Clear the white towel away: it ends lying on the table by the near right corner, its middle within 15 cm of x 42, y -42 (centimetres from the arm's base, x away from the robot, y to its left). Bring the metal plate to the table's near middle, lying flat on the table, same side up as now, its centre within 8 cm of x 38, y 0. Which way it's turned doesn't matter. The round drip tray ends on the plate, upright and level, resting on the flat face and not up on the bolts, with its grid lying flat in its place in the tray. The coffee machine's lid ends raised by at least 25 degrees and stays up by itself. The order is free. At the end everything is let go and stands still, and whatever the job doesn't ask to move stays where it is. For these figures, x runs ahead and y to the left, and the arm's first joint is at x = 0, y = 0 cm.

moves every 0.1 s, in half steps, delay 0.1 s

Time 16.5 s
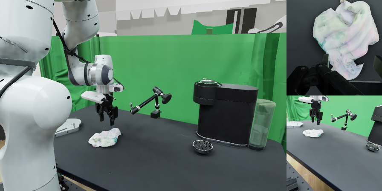C516 R450601472500600500421500561071e441457386

R487568485
R489564485
R493552487
R495540490
R497530490
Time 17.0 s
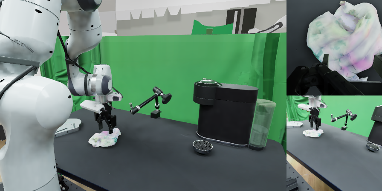C516 R448612471500600500421500561071e443461393

R497522492
R498520494
R498518496
R500518496
R500520496
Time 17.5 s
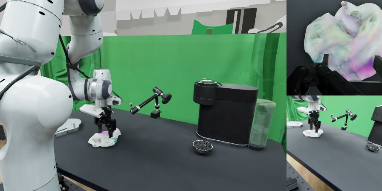C516 R448617470500600500421500561071e443464396

R500516496
R500512496
R500512496
R500510496
R498510496
R498510496
R498510496
R498510496
R498510496
R498510496
R498508496
R498508496
R498508496
R498508496
R498508496498500500460
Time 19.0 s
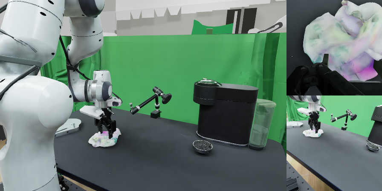C516 R448618470500600501421499561071e443464396

R498508496498500500460
R498510496498500500460
R495514490496500502460
R495516484496500502460
R496522480494500502460
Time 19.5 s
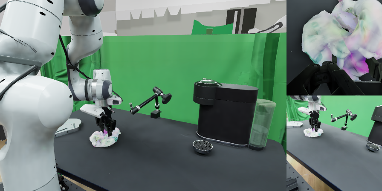C516 R449616472501600503421499561045e443464396

R494526475494500502460
R492534471492500501463
R491540465490500503472e505514516
R491548455488500503483
R495538462488500503483
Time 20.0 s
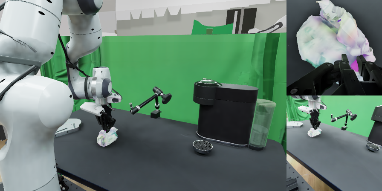C516 R448614474501600505421498561017e442463395

R495538460488500503483
R495538460488500503490
R495538460488500503490
R495538460488500503490
R495538460488500503490
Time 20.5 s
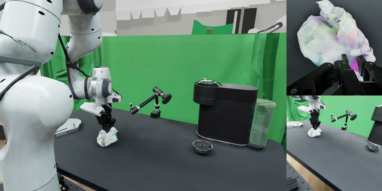C516 R448614474501600505421498561017e442463395

R495538460488500503490
R495538460488500503490
R495538460488500503490
R495538460488500503490
R495538462488500503490
R495538460488500503490
R495538460488500503490
R495538462488500503490
R495538460488500503490
R495538462488500503490
R495538462488500503490
R495538462488500503490
R495538462488500503490
R495522462488500503490
R495506462488500503490
R507472454488500503490
R518438445488500503490
R550414428490500503490
R577394414494498504490
